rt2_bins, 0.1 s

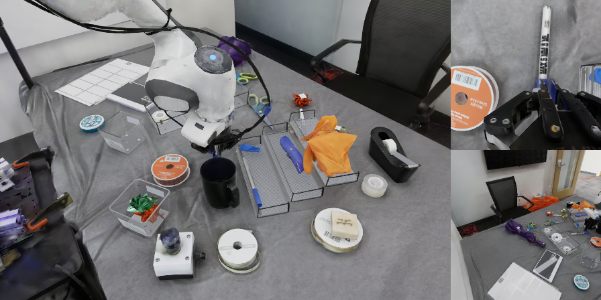R 584 -193 30, 13 29 -95, 91 -41 0, 12. Camera 273 -745 601, 39 64 -66, 82 -57 -6

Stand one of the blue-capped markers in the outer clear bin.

0 128 128 128 128 128 128 170
